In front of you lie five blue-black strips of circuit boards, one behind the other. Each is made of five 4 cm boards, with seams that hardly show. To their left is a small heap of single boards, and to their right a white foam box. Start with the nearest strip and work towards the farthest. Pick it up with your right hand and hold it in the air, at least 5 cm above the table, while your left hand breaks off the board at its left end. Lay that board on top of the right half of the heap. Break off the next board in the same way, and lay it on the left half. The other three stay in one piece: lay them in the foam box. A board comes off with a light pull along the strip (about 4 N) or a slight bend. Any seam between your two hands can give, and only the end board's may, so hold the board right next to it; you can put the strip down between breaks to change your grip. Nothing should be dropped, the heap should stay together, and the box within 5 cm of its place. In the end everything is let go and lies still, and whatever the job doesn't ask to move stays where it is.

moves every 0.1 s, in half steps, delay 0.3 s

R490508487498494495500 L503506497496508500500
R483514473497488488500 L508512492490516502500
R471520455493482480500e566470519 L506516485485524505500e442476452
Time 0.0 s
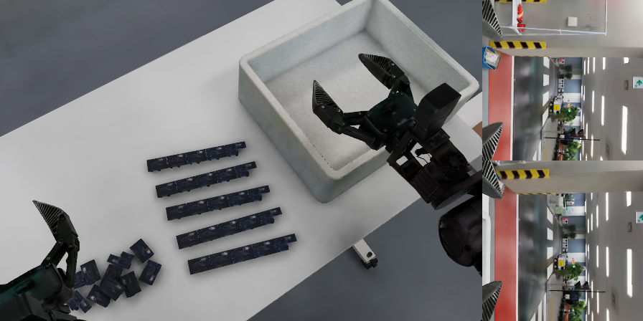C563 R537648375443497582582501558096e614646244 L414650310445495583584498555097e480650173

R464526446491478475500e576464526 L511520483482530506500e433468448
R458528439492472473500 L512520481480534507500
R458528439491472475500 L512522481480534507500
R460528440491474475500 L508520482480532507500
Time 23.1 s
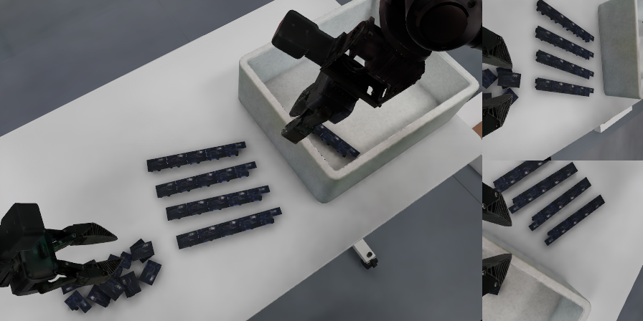C563 R520671353461591515536500593037e614597319 L453687304566568531542500409036e436628203

R451524451500474500500 L529504508500506500500
R451526447500474500500 L531504509500506500500
R454532450500476500500 L530502511500508500500
R456538451500476500500 L530502511500508500500
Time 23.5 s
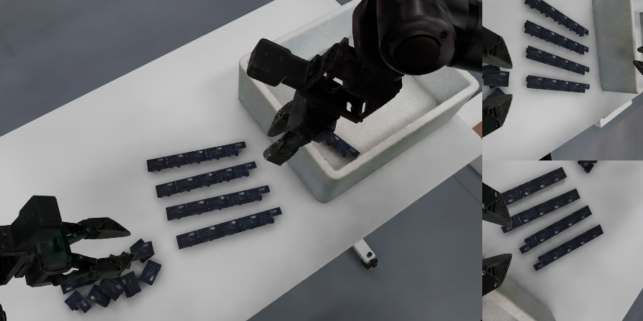C563 R511674343459591508519500598037e609600320 L458687306567568528539500408036e437628206

R456542449498476499500 L528502510500506500500
R457544452498476499500 L527504507500506500505
R458546454500478500500 L527502509500506500505
R460546455500480500500 L525502508
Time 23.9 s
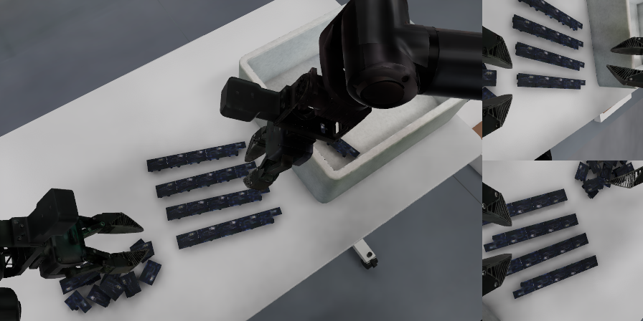C563 R502682333458591501502500600037e602603321 L463687308569568525535500406036e438629208

R462546456498480499500 L521502507500504500500
R466542462498480499500 L519502506
R472534469500484500500 L517502505500504500500
R478526475501488498500 L514502504
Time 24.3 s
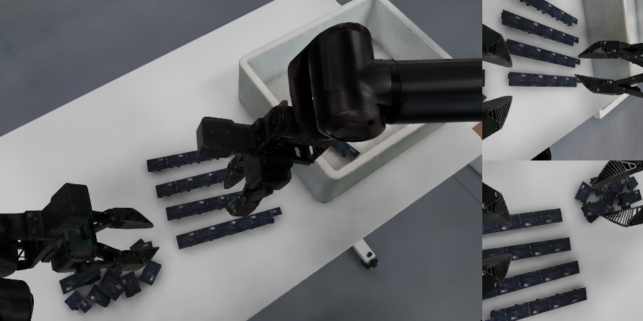C563 R494691325458591494487500599037e595606321 L467687309569568523532500405040e439629210

R485518485501492498500 L512502503
R485514489500494500500 L510502502
R489514491500494500500 L512502503500504500500
R489512489 L511502505
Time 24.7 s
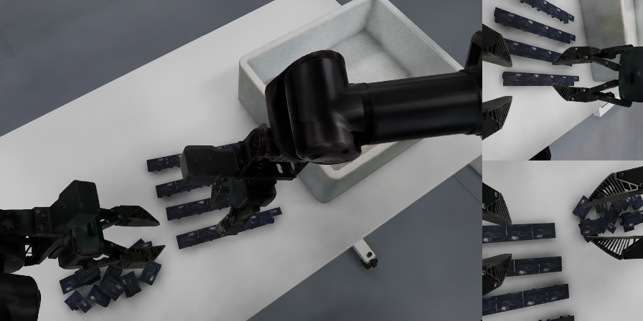C563 R489696319459591491478500598037e590608321 L469687310570568523531500405041e440630211

R490510492500496500500 L507502503
R490508493500494500500 L506502500
R490510492 L508502501
R490508493500496500500 L510502502
